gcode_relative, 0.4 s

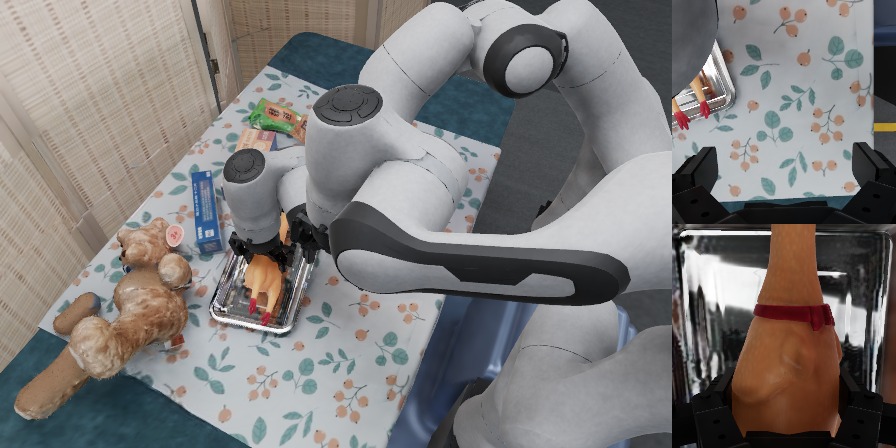R 543 168 44, 1 -4 -100, -96 -28 0, 57. L 333 246 312, 1 1 -100, -100 1 -1, 85. Camera 154 593 981, 27 -51 -81, -88 -48 1

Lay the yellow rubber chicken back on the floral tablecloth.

T1 G91 G1 X-11.8 Y-9.9 Z58.8 A0.2 B0.0 C-2.3 S17.3
